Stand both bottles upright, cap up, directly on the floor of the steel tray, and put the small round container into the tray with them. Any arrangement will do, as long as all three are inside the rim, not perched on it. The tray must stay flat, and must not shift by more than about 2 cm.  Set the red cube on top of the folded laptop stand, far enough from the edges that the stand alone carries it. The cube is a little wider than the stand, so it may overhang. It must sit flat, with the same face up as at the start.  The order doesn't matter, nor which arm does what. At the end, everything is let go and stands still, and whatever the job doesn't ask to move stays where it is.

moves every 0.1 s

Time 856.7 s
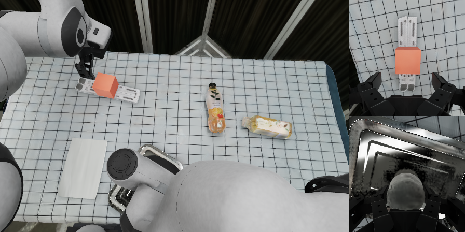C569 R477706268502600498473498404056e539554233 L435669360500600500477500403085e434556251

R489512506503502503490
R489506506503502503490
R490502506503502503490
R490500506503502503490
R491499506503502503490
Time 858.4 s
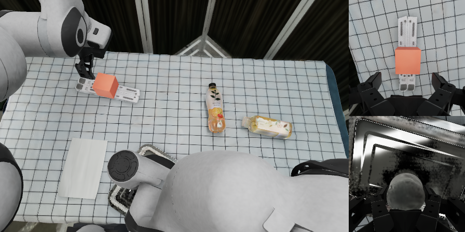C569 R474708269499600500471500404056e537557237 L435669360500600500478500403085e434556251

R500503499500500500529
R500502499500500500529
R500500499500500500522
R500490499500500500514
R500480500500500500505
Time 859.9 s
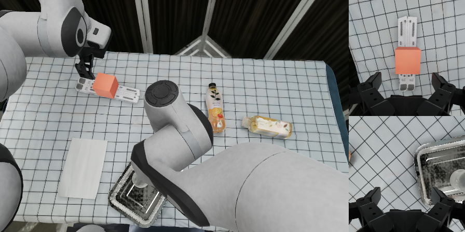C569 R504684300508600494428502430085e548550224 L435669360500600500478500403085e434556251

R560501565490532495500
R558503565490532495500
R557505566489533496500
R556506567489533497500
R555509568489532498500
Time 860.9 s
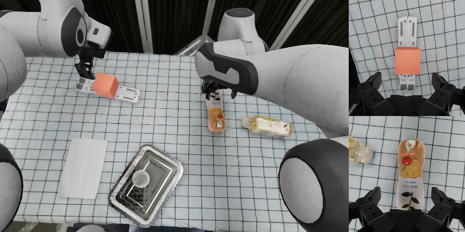C569 R547690342504596474400502493085e560565257 L435668360500600500478500403085e434556251

R493497505496503502500
R491493500497501502500
R491491498497501502500
R492492498497501502500
R492493498498501502500
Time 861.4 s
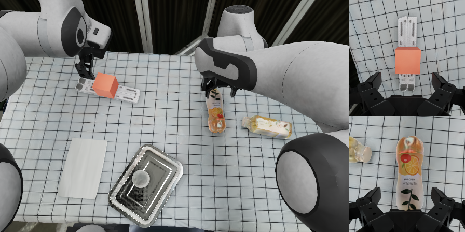C569 R546689343503596472400502495085e560567259 L435668360500600500478500403085e434556251

R495496499
R497498499
hold
hold
hold
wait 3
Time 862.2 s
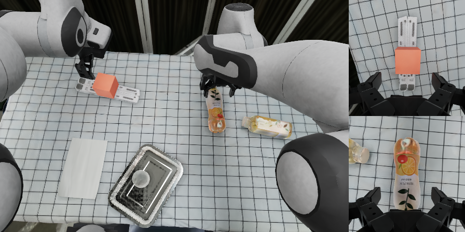C569 R545688343502596471400501496085e560567259 L435668360500600500478500403085e434556251

hold
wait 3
R501515495
R501529491
R502543488
R502553486
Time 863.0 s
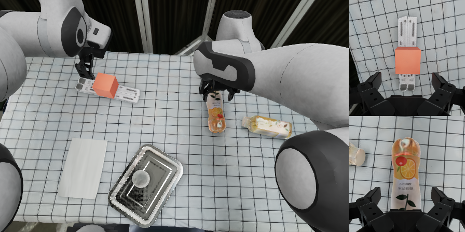C569 R544695340501595470400500496085e560568260 L435668360500600500478500403085e434556251

R503547489
R504539492
R505523497
R506511501503500498500
R506503503503500498500
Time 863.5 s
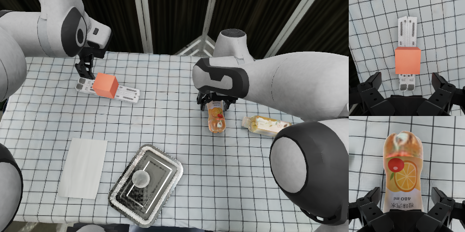C569 R543706336499595468400498496085e561572264 L435668360500600500478500403085e434556251

R506501504503500498500
R506501504503500498500
R506501503503500498500
R506500502502500498460
R504500500501500498460
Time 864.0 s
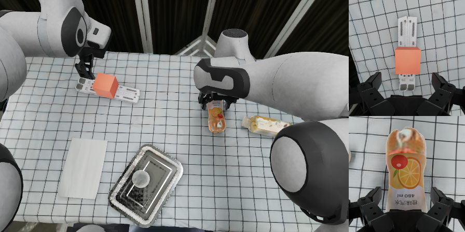C569 R545707338500595470400499496078e561572264 L435668360500600500478500403085e434556251

R502499499501500498460
R500499499500500499460
R499498498500499499460
R500498498500500499460
R500499498500500500460
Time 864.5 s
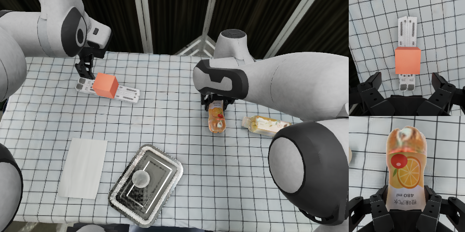C569 R545707338501596471400500496057e560572264 L435668360500600500478500403085e434556251

R500499498500500500460
hold
hold
hold
hold
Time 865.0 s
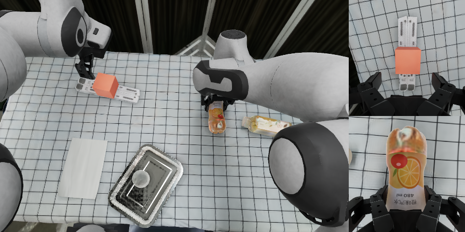C569 R545707337501596471400500496057e560571263 L435668360500600500478500403085e434556251

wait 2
R500489500
R499480500501499500490
R496457496504494501490
R493436493507490501490
R488417487511484502490
R485405481514479503490
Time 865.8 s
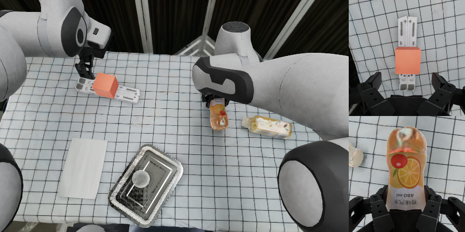C569 R543692337503598478401501488057e559563253 L435668360500600500478500403085e434556251

R479405470518473505490
R474410462520469507490
R468426451523466510490
R465441444524463512490
R463457439524462514490
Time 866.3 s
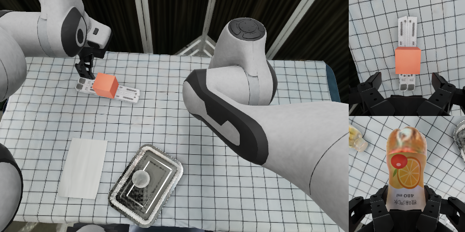C569 R531665325496600503413498452057e555549220 L435668360500600500478500403085e434556251

R462467438524462515490
R462474439523463517490
R461478441522464519490
R460481442520464521490
R458483443519463523490
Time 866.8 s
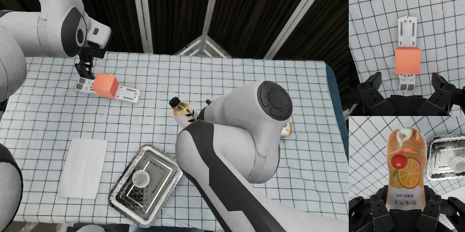C569 R515659302467593518443496418057e560548190 L435668360500600500478500403085e434556251

R455484443517463525490
R452485443515463527490
R450485444513463528490
R449484444511463529490
R448483443507463531490
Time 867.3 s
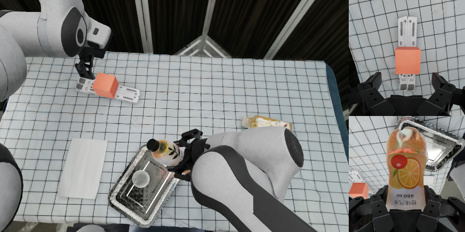C569 R499660278434575506487496401057e578552183 L435668360500600500478500403085e434556251

R447482444504463532490e519499524
R448483446501463532490e501492538
R449485449499464532490
R453490459496466529490
R456495468495469526490
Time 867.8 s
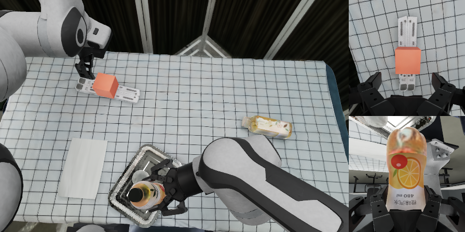C569 R483657252417546469533496406057e581551194 L435668360500600500478500403085e434556251

R464503485495475520490
R470510497496481515490
R477525507498487511490
R481536511499492508490
R485546514500495507490
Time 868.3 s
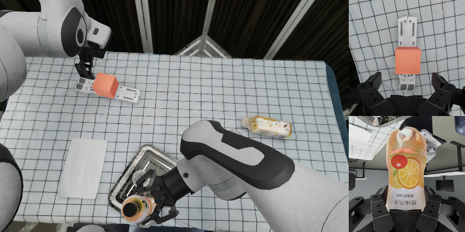C569 R476664245420532450552497415057e563548214 L435668360500600500478500403085e434556251

R487552514500497505490
R488548515500498505490
R488543515500498504490
R488532515501498505490
R487524514501498505490
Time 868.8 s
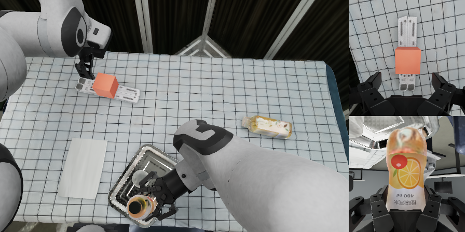C569 R477681245421532448553497416057e543552229 L435668360500600500478500403085e434556251

R487515512501499505490
R486510511501499505490
R486504509501499506490
R486500508501499506490
R487497508501499506490
